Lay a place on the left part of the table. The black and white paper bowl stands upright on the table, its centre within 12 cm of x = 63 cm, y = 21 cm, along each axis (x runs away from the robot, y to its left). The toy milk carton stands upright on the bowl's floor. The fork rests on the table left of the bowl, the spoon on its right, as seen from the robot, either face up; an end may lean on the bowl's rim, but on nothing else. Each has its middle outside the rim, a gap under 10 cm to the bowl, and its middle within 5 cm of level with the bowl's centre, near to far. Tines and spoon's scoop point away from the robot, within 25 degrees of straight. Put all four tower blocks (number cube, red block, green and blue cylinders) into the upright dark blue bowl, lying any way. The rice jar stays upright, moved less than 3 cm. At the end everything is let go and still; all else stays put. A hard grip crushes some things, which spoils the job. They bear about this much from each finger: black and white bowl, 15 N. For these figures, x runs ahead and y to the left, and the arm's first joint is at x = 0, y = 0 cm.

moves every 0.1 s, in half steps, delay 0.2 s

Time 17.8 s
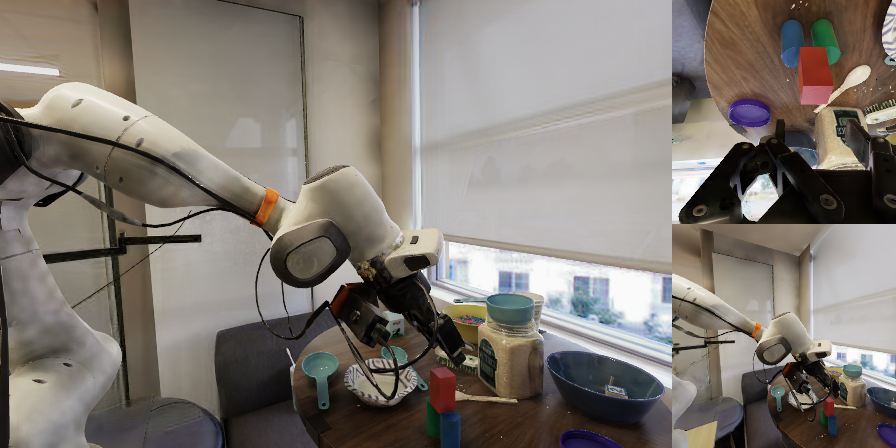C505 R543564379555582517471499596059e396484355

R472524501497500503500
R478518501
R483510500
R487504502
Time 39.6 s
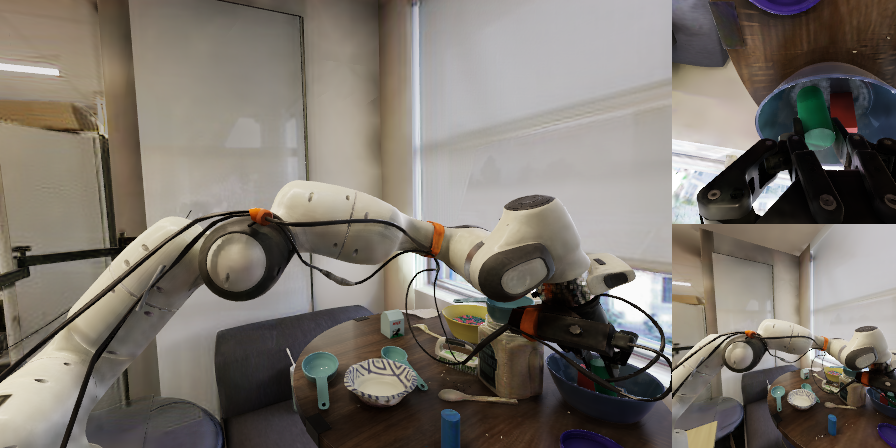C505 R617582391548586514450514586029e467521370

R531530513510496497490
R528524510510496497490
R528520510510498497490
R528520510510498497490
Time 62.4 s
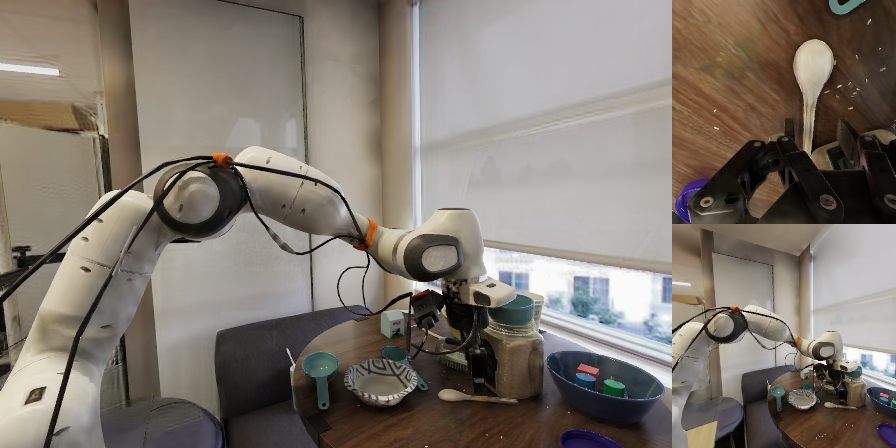C505 R568595407513599497520500598044e446502380

R498498499
R498508499
R498516499
R499518497
R501524498
R501530498
R503532499
R504534499
R506534502
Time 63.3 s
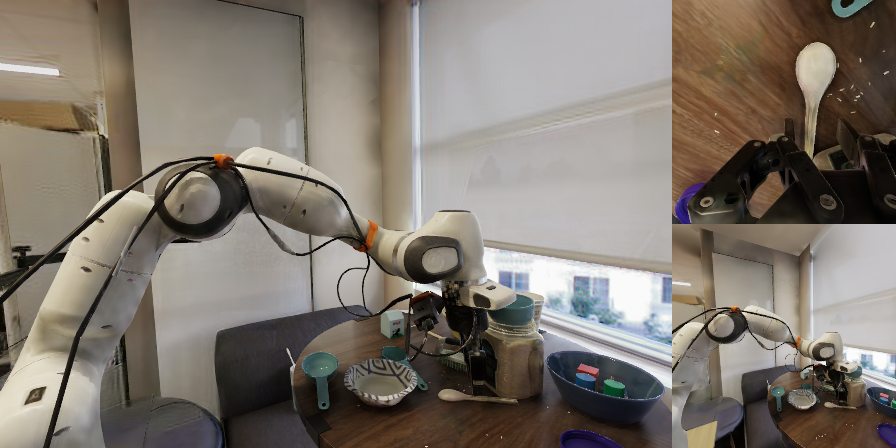C505 R567597407512599496520501598044e446502380

R508528503
R508522503
R508518503504500495500
R507514505504500495500
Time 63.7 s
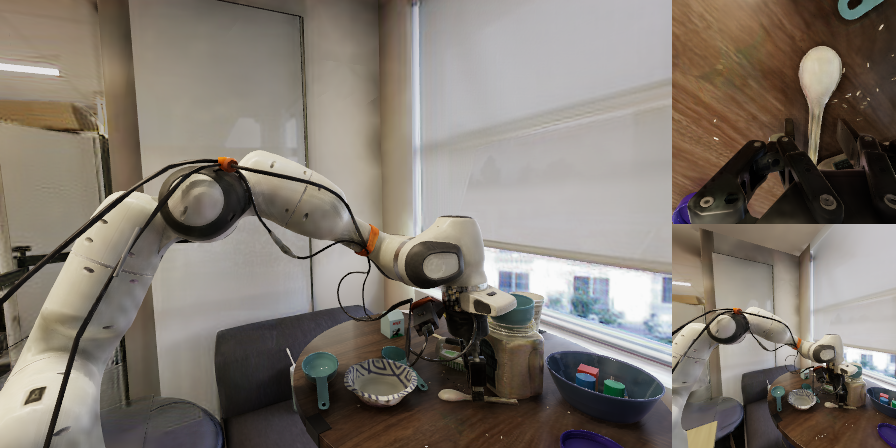C505 R567599406511599495521502598044e447503381

R507514505504500495500
R507514505504500495500
R505512504
R503508503
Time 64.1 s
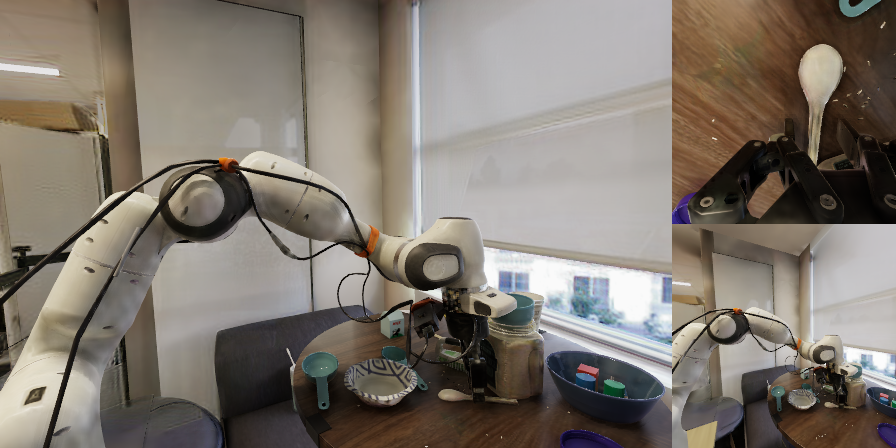C505 R567600406512599496520502598044e447503381

R501504503
hold
hold
R499498504
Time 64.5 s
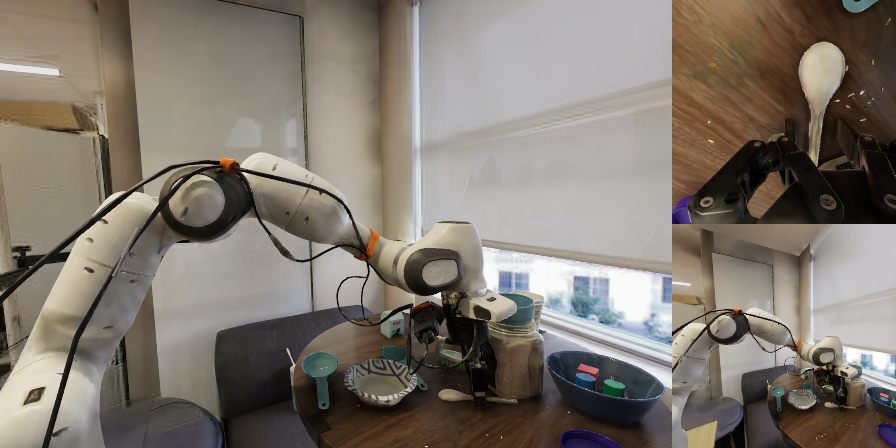C505 R568601406514599497521501598044e447503381

R499498504
hold
hold
R500506500
R500512500
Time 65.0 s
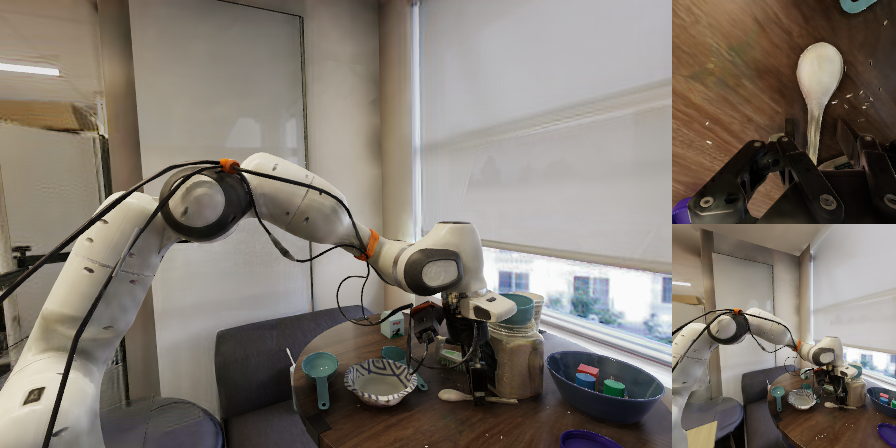C505 R568601407513599497521500598044e447503381

R500512500500500500460
R500512500500500500460
R500508500500500500460
R498504499500498500469
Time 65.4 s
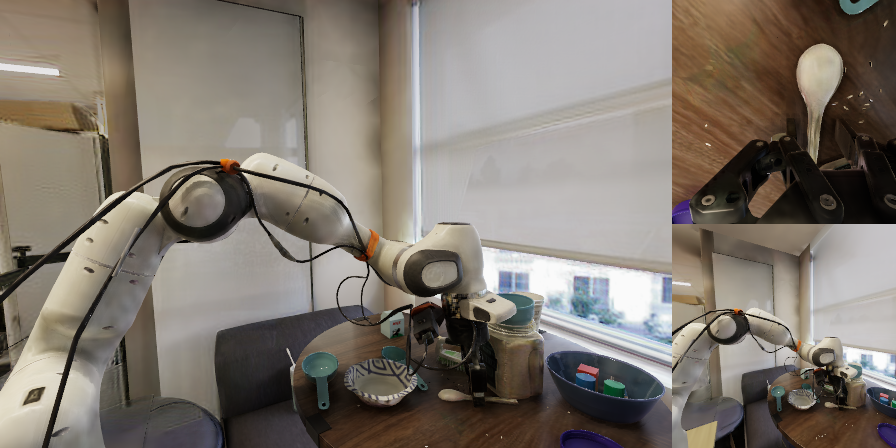C505 R568602407514599497521500598027e447503381

R498506499499498502479
R497506501499498502486
R497506501499498502486
R498506499499498502486
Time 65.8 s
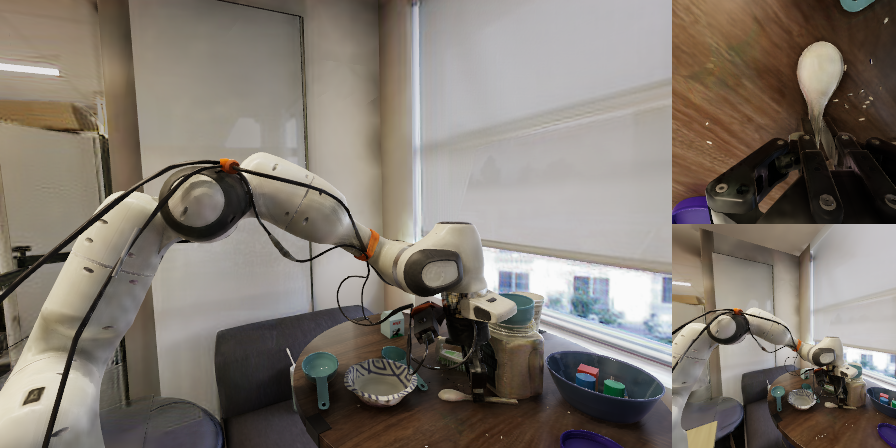C505 R568602407514599497521500598014e447503380

R498506499
R498506499
R498506499
R498506499
R480492504
R464480506
R444466510497496501490
R428454513497492501490
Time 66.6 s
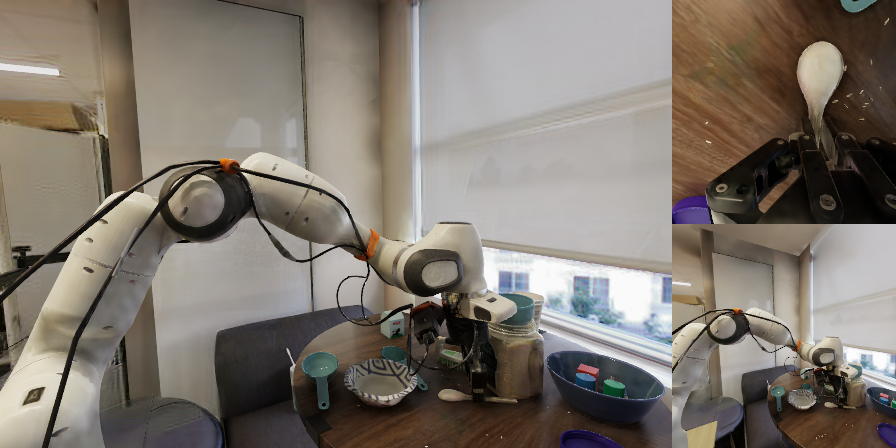C505 R568602407514599498520500598014e446502380

R432438508495478502490
R442426503493466502490
R456418499490454503490
R470416494490448503490
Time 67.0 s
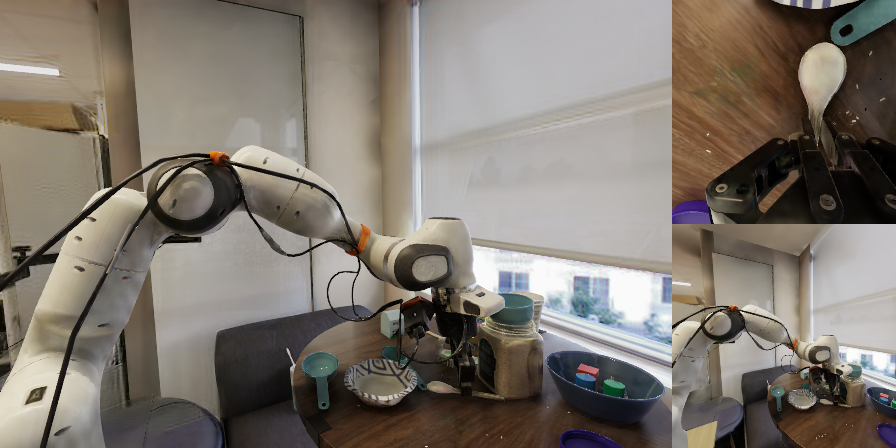C505 R561598410512599499512500599014e443499379

R478418490488446504490
R486420487488444504490
R493420485488444504490
R495420483488444504490
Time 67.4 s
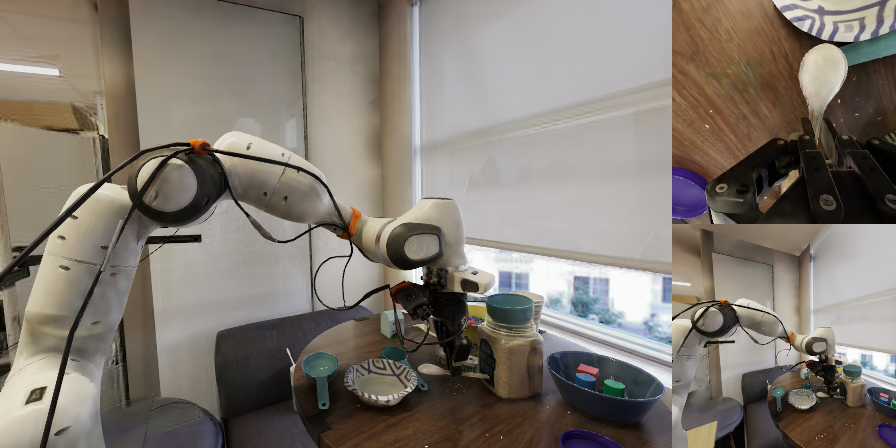C505 R557588411510599500485501599014e439496376

R497420484486446504490
R497420484486446504490
R498420487488446504490
R498420487489444502490
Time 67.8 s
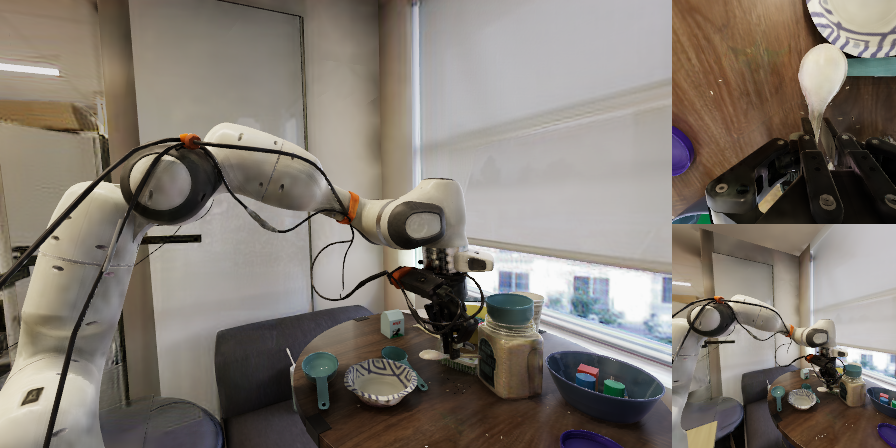C505 R556579411508600500457503590014e438495375

R494428492489444502490
R488438498489444502490
R476454509489446502490
R469466517489446502490
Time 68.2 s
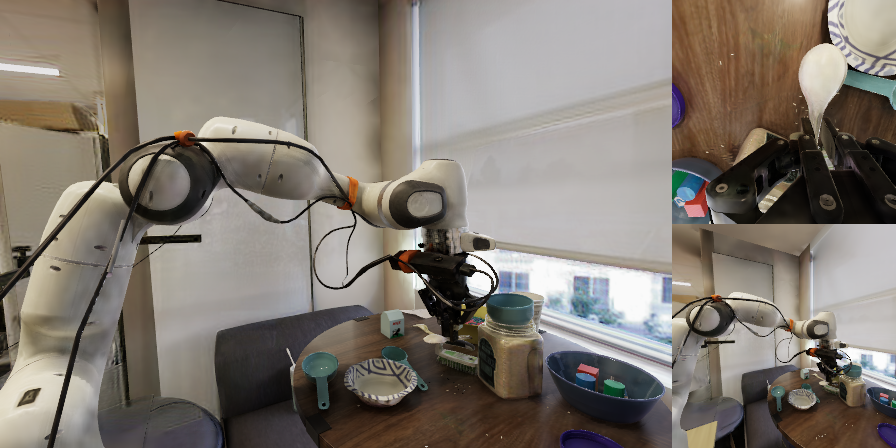C505 R555570413505600501430503571014e438495375

R463474521489446502490
R460478522489446502490
R459480522490446503490
R455480520490446503490
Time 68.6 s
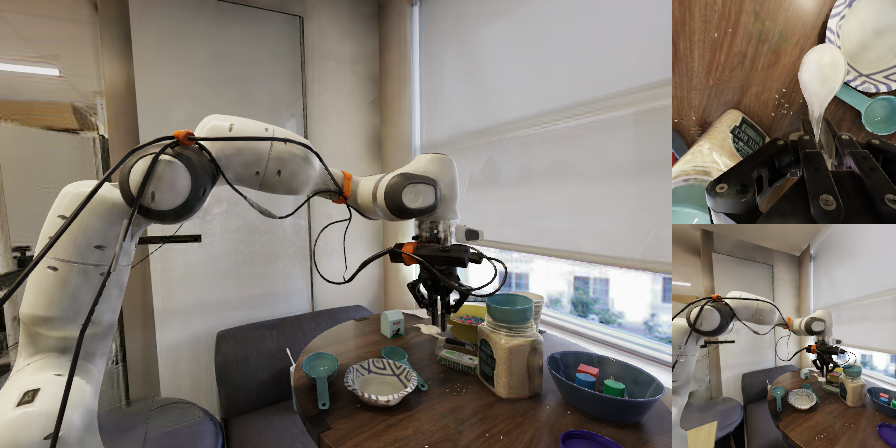C505 R551569419503600500414502551014e437495375

R453480520490446503490
R453482520491444501490
R451482519491444501490
R451484519491444501490
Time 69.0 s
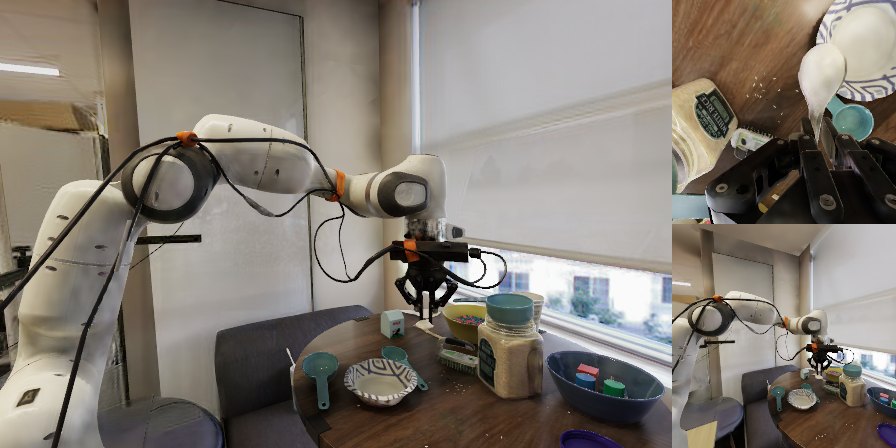C505 R545569425500600501403500525014e436494376

R449484518491446501490
R451484519491446501490
R451484519491446501490
R451484519492446499490
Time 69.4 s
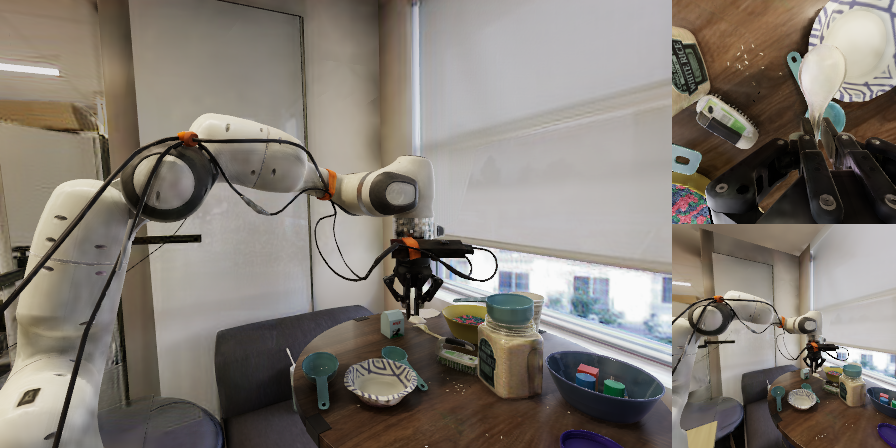C505 R538569433497600500400497492014e434494376

R454484518494446500490
R452484517494446500490
R454484518494444500490
R454484518494444500490
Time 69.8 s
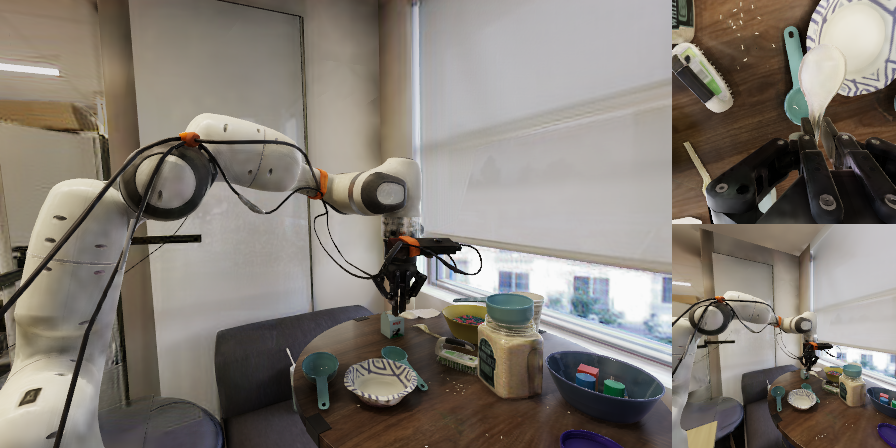C505 R532569439495600500407496464014e433493377

R453484520496446501490
R455484518496446501490
R455484518496446501490
R455484520497446501490
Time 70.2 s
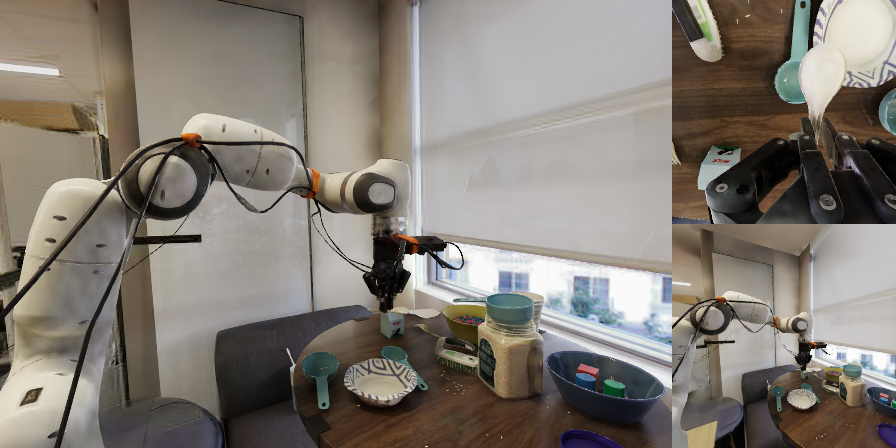C505 R525569446493600499421494438014e431493378

R458490517497446501490
R461496516497446501490
R470510507499446502490
R479524499499446502490
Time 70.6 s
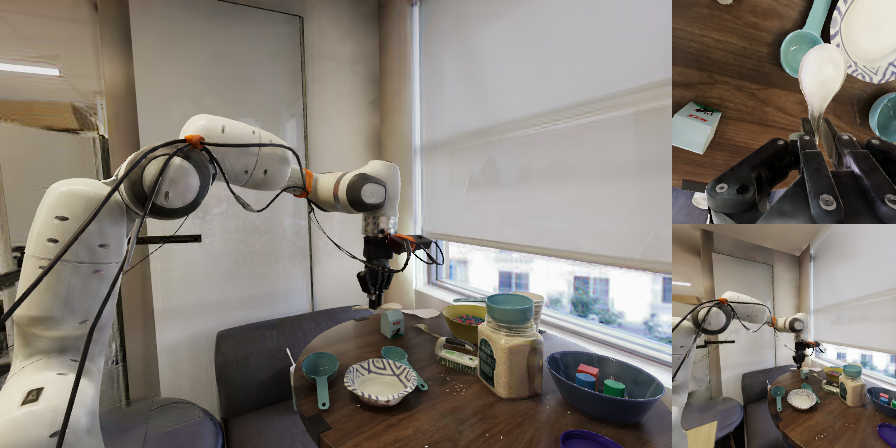C505 R520569451492600499440494421014e431493379

R490536492499446502490
R498546493502446501490
R506552496504446501490
R508556496506446500490
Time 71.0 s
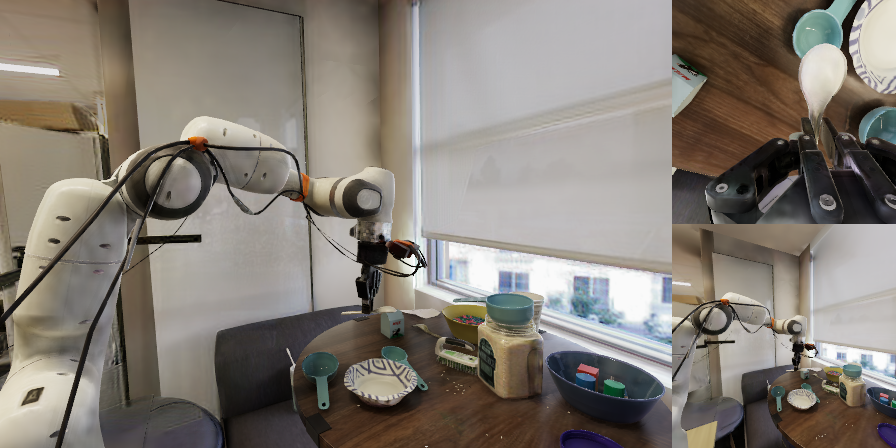C505 R516574452489599496465493407014e431493379

R510556497506446500490
R509556499506448500490
R508554501508448503490
R508554501508448503490
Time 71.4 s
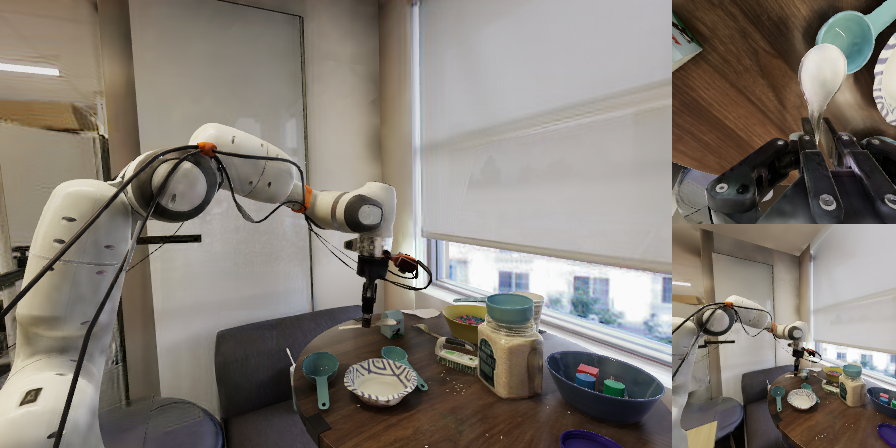C505 R516584452487599496497495400014e433494380

R510552501508454501490
R510546501506462500490
R508534501505474498490
R508526501503484497490
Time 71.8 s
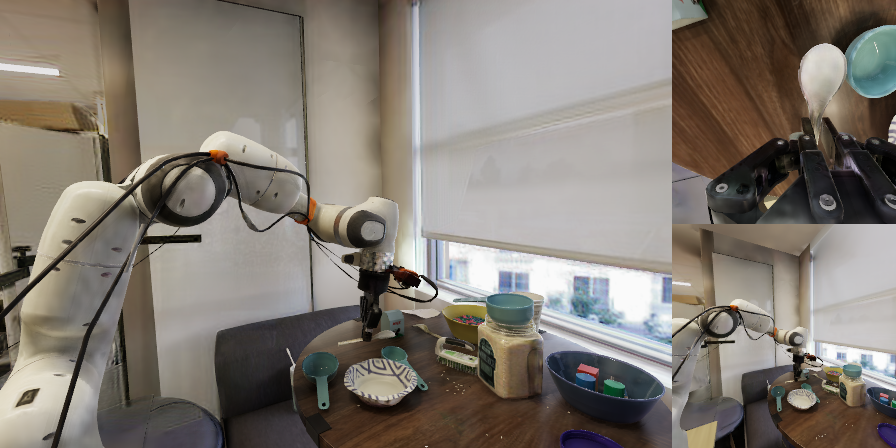C505 R516593452485599496521499402014e435496381

R509520499501492496490
R509516499
R510516497
R511516498
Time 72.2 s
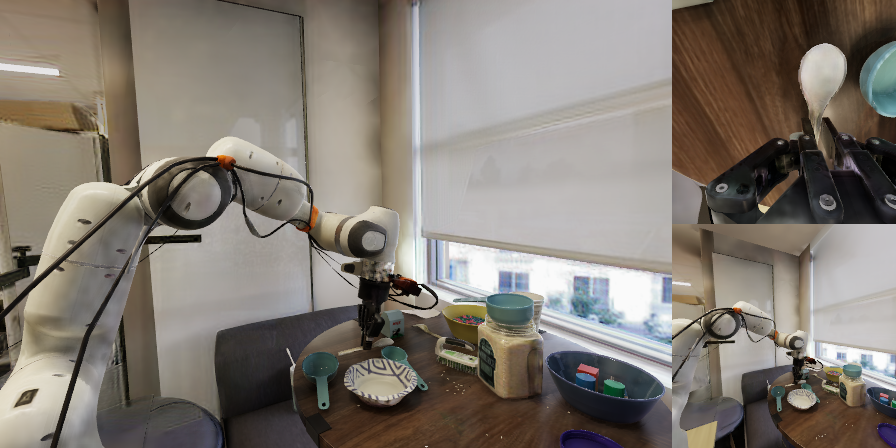C505 R516597452484599496526500404014e437496382

R512516496e508502488
R512514496e511502487
R513510494500500494490
R516504491498502493490
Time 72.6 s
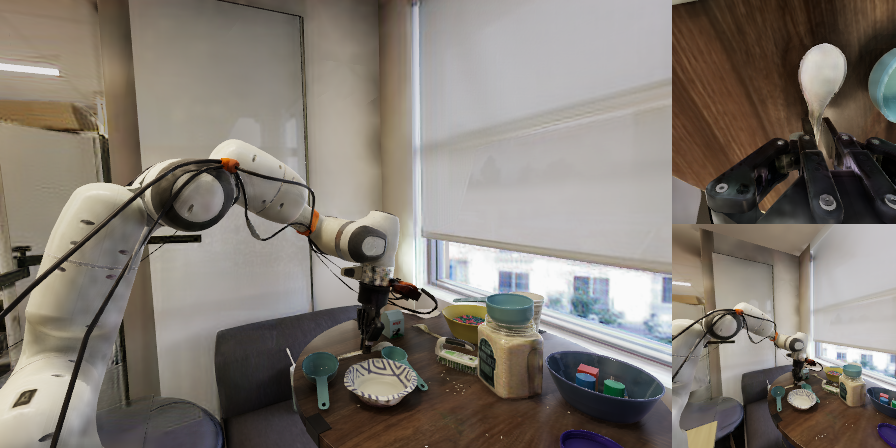C505 R515599453483599497527502404014e438497381

R515500493498502493490
R515500493496502492490
R515500493496502492490
R515500493496502492490
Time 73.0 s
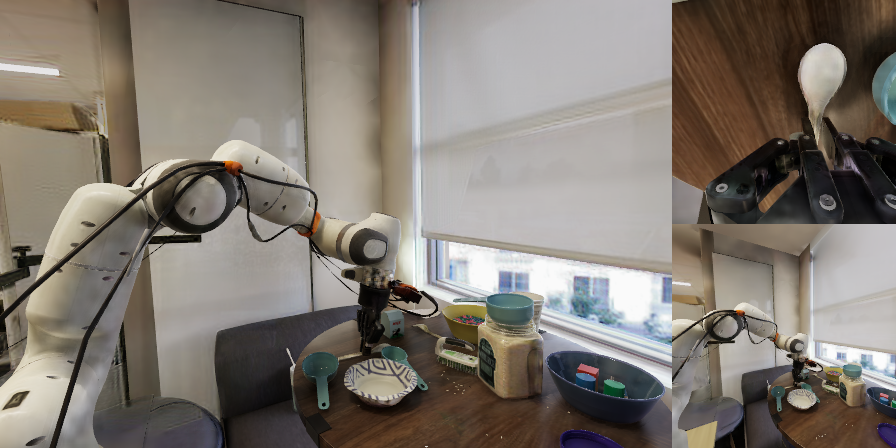C505 R515600453483599497527502404014e439497380

R513500494496502492490
R508500494498502495490
R503500497
hold
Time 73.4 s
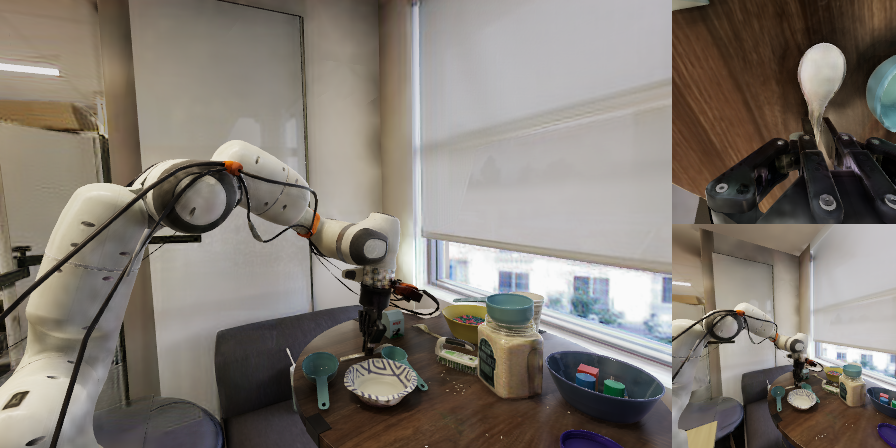C505 R517600452486599496527500404014e439497380

hold
hold
R499498497500500500514
R498498499500500500510
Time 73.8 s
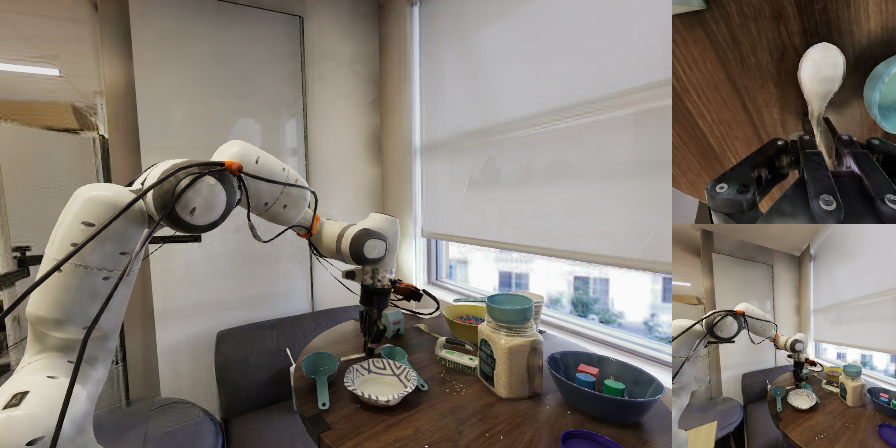C505 R517600452486599496527500404014e439497380

R498498499500500500510
hold
R498496499
R498496499
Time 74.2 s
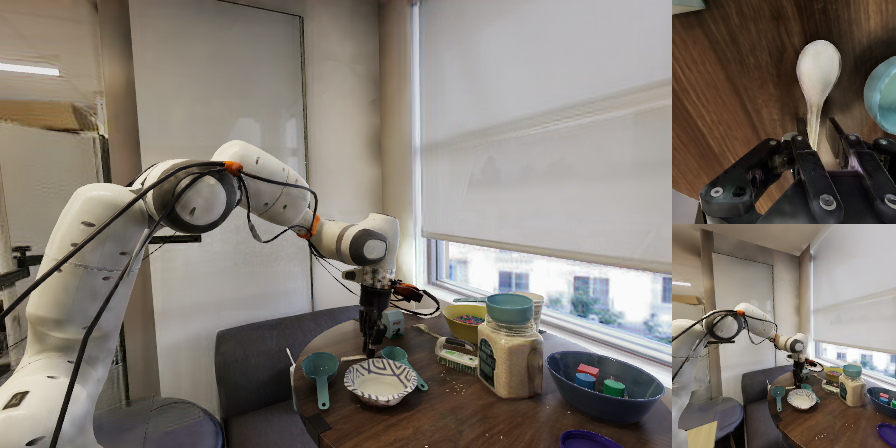C505 R517600452486599496527500404024e438497380

R498496499
R498496499
R498496499
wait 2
R498482499
R499464497
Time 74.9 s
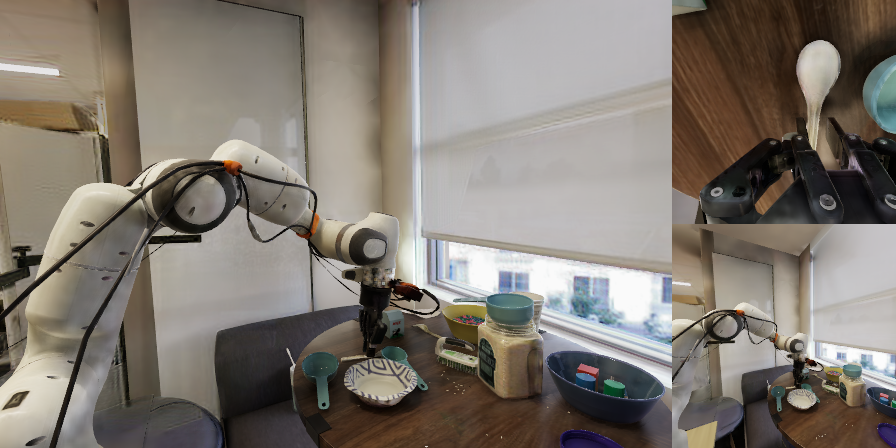C505 R517599452487599496527500404024e438497380

R495448490493496495500
R491436482488494492500
R485442469478486484516
R480452459470482477516
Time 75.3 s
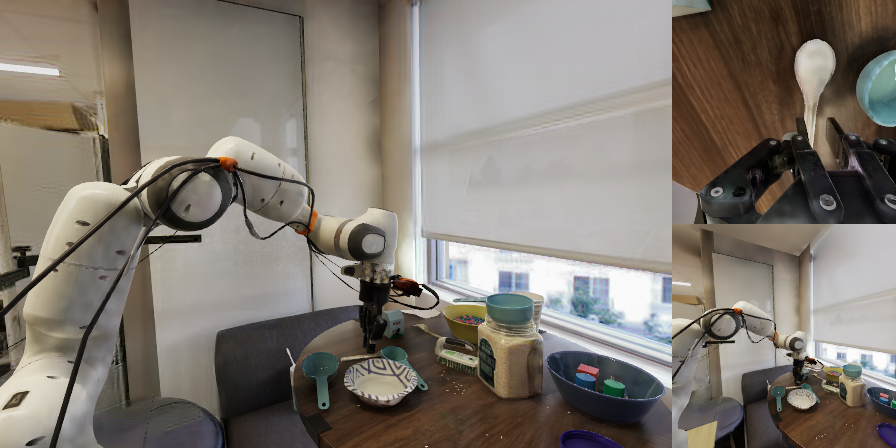C505 R518593451491599494529496404025e435495379

R472466452462480474514
R466474446459478473500
R465476441457478472500
R466476439455478472500
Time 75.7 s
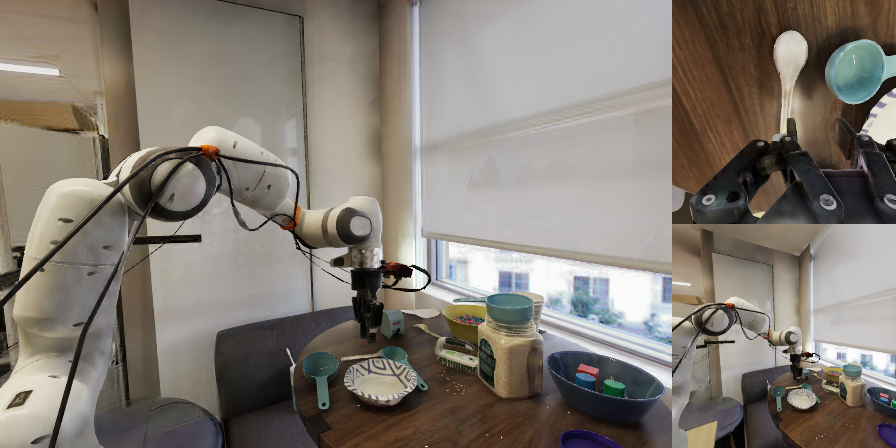C505 R515588445506597476537476410040e428492378

R469474438456480474500
R471474443459482477500
R478478454468486483500
R485486459473490486500
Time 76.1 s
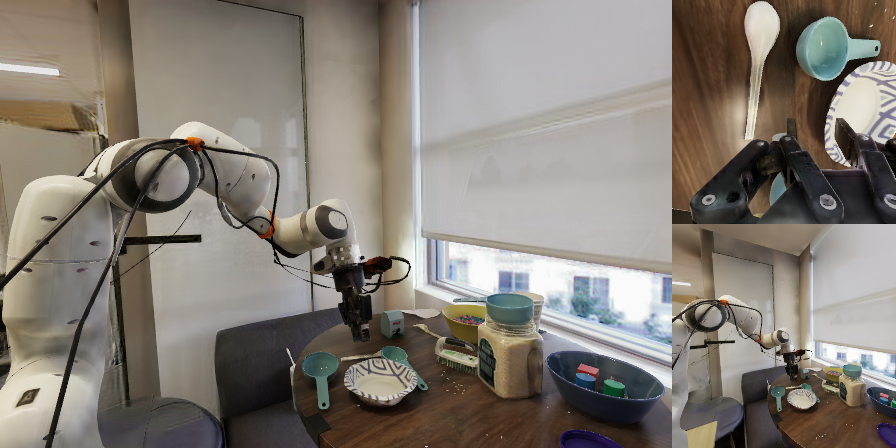C505 R512585438521589460541454421040e423490378

R490492463477492488500
R492498468480494491500
R494498475482496492500
R496502480487498495500
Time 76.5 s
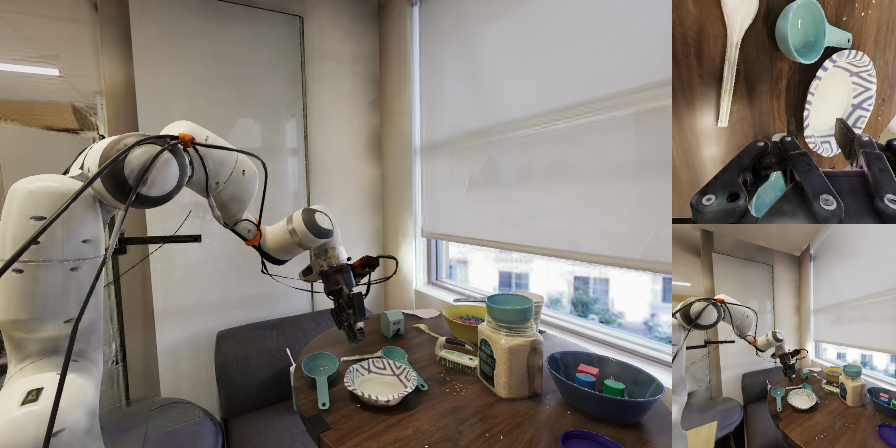C505 R510584433529582451541443429040e419488377

R497504484491498497500
R501508485492498497500
R501506490494500498500
R502502494
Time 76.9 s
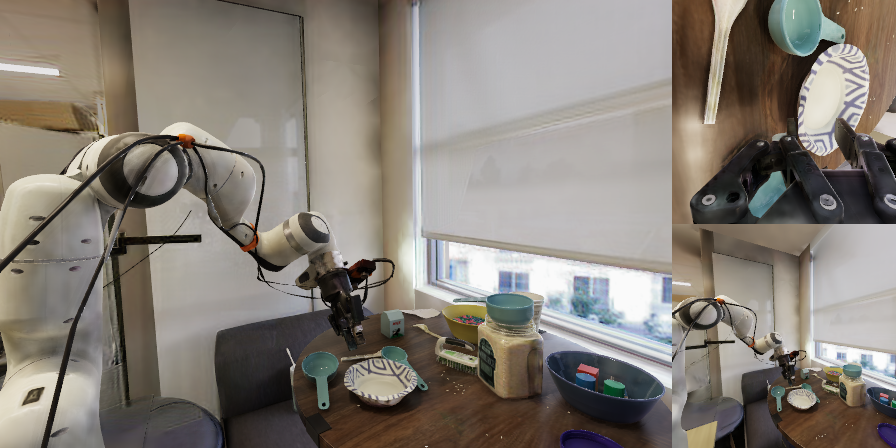C505 R509585430532579448541439433040e419488377

hold
R503496499
R502496501
R502496501
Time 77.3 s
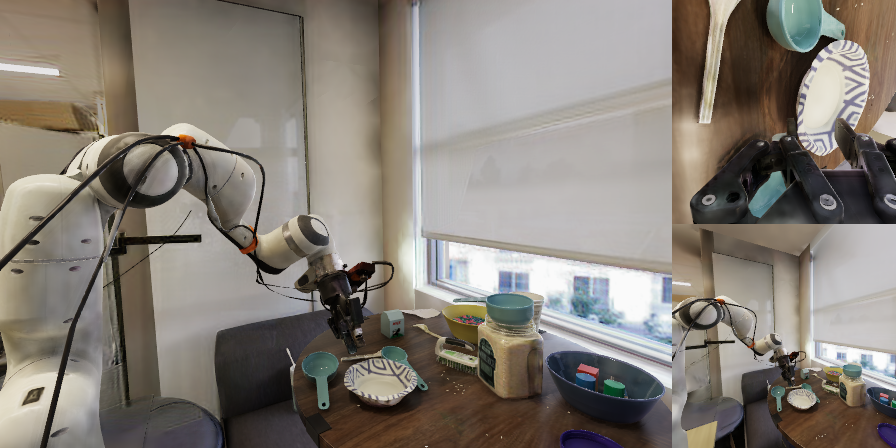C505 R509586429532578447541438433040e419488377

hold
hold
hold
hold
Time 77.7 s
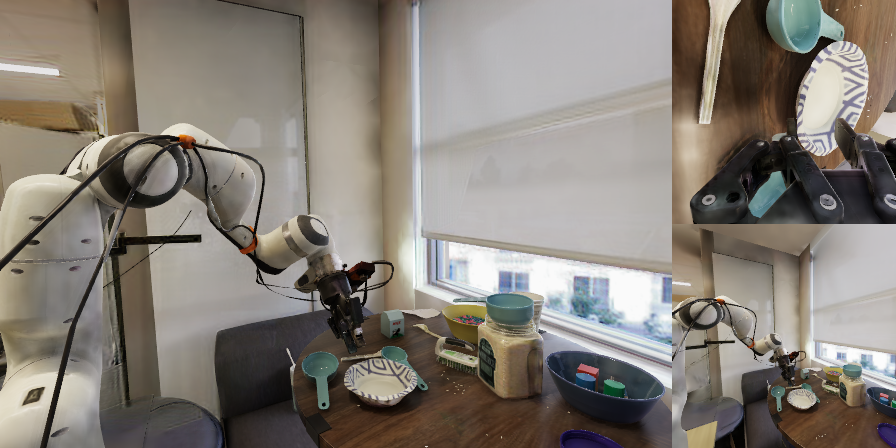C505 R509586429533578447541437433040e419488377

hold
hold
hold
hold
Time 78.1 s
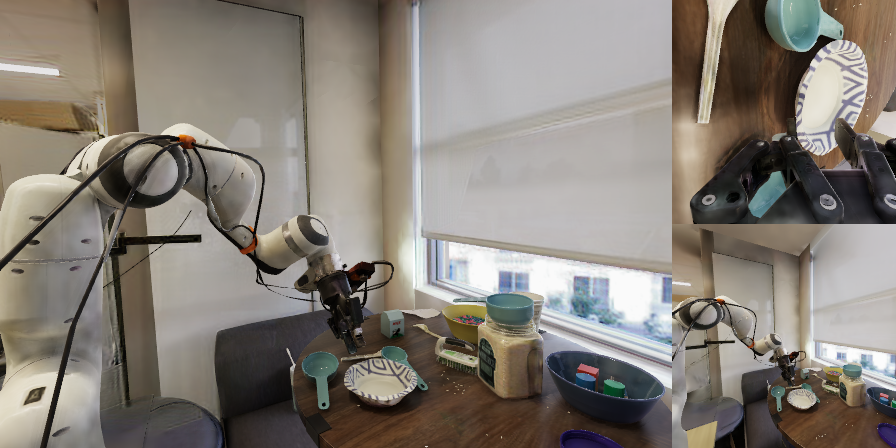C505 R509586429532578446540437434040e419488377

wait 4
R503514497
R507526492
R511538487
R513548486
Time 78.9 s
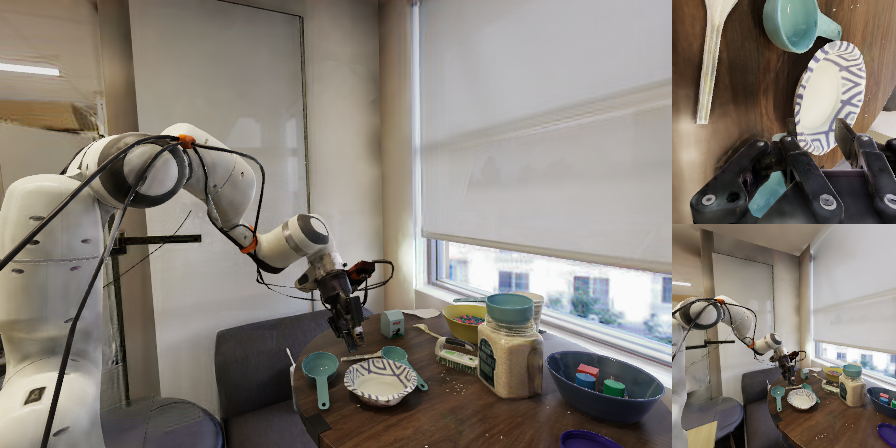C505 R510586428532578446540437434040e419488377

R513554488
R512554489
R508544494
R508538494
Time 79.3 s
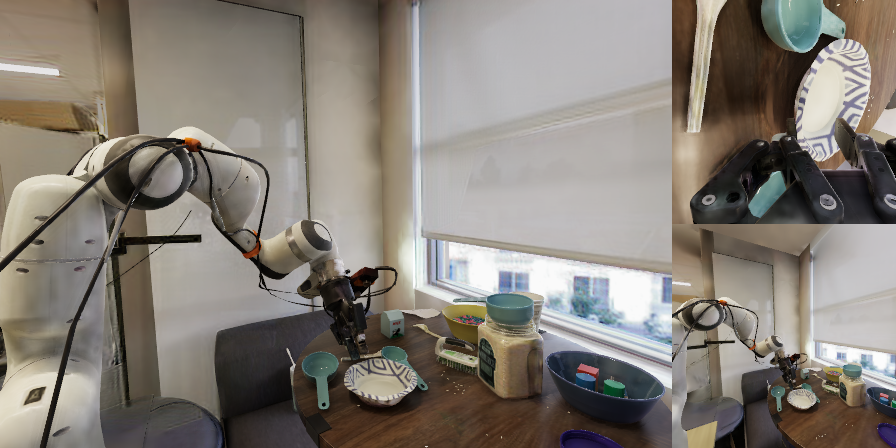C505 R511591426531577444540436434040e421489378

R508534494
R508530496
R507526498505496498475
R504522499505496498475
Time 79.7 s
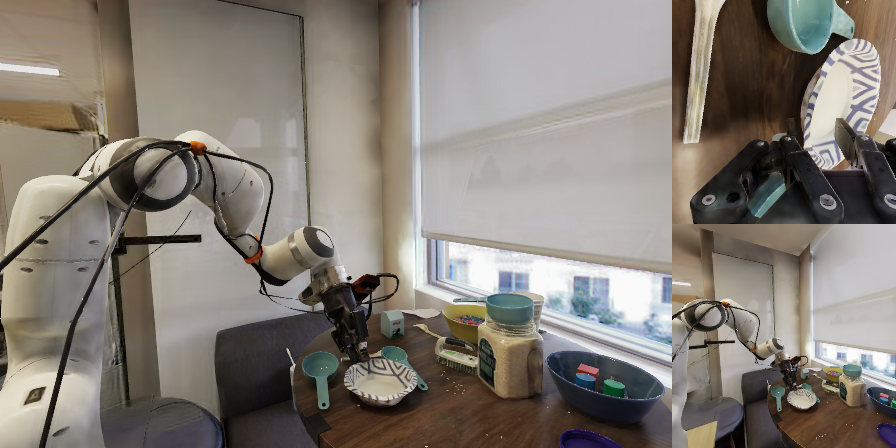C505 R512593425531577444540436435040e422489378

R504518499504498499478
R504516499504498499487
R504516499
R503514499
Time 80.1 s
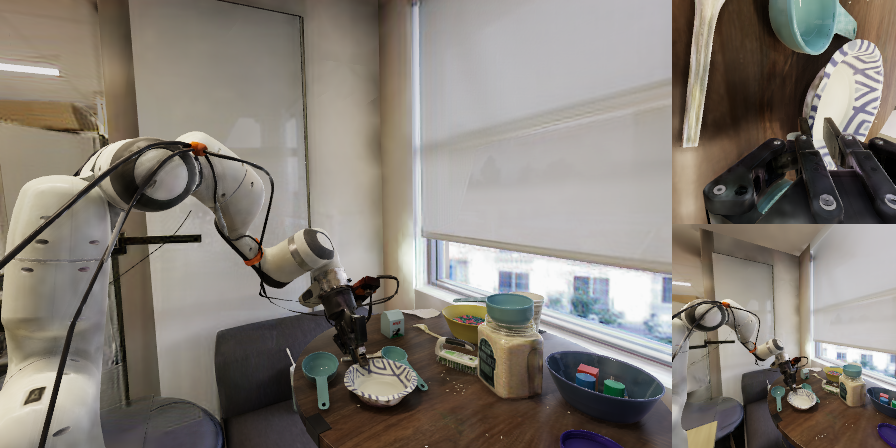C505 R512594425532577445540436434015e422490378

R500510500
R497504501
R497500501
hold
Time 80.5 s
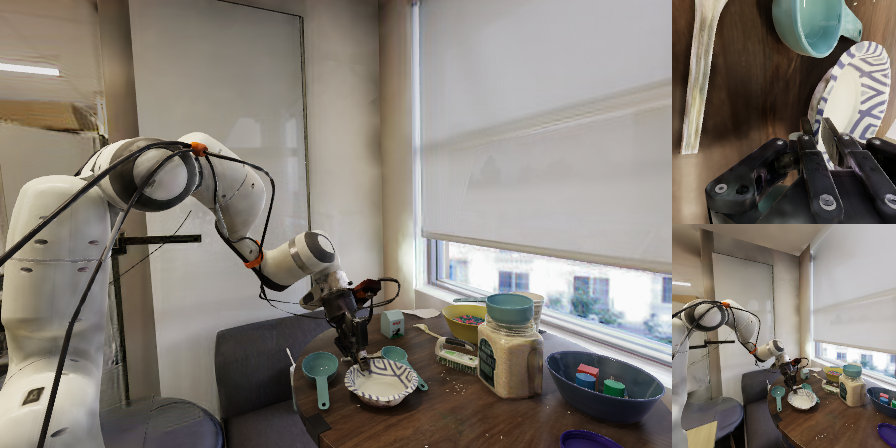C505 R512596425532578446541437434015e422490378

hold
hold
R501500498497500497500
R502502494493500495500
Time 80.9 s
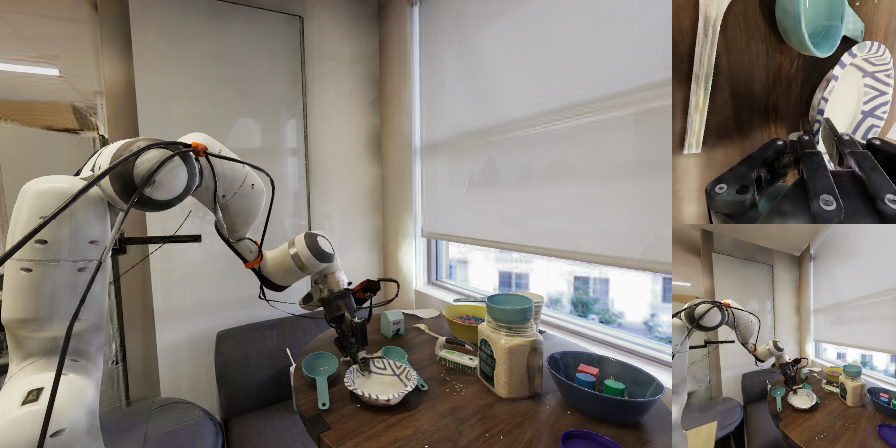C505 R512596425533578446541437434015e422490378

R503506492487500494500
R503510491484500492500
R503512491480502491500
R501512490480504491500
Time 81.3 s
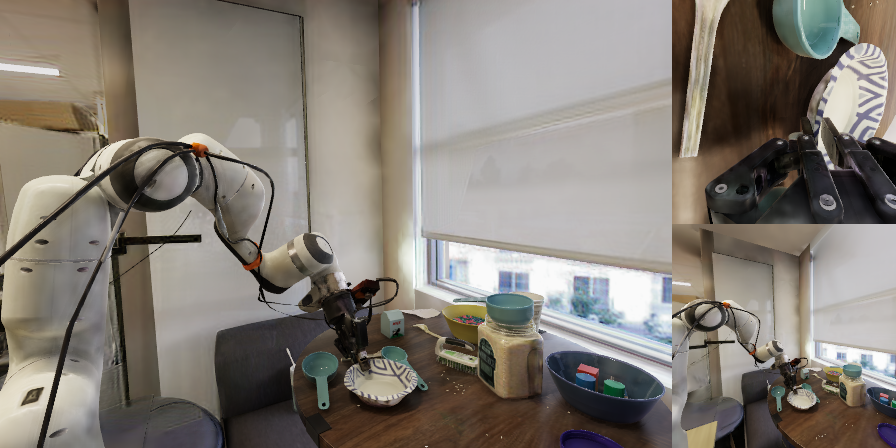C505 R513597424536574444539433437015e423490379

R500508494483504494500
R501502498489504496500
R499496502492502499500
R501492503494502500500
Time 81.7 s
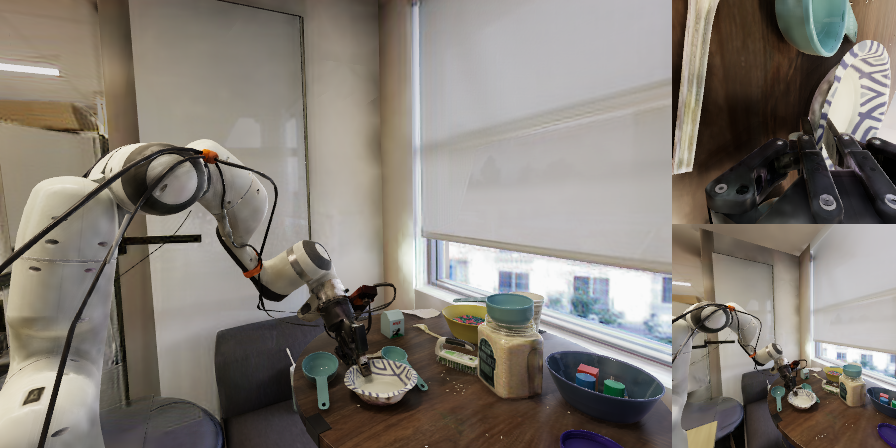C505 R513599423539570440536428440015e425491380

R501492503494502500500
R501492503494502500500
R501494504
R502498505
